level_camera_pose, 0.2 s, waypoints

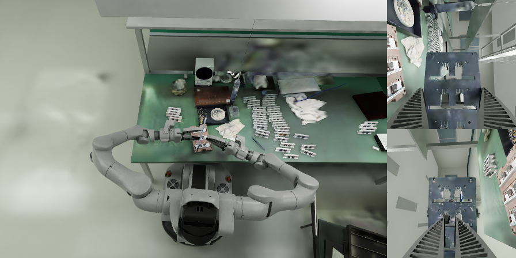R 114 1184 633, -92 -10 39, -9 100 3, 20. L 59 1184 660, 99 8 9, 8 -100 -2, 113. Camera 1378, 2 86 51, 100 -2 0
R528796408408490539491600503020 L515796415599508509508400498113

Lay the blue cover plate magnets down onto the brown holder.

R536798404408492539492600502020 L515797416598516511516401498072
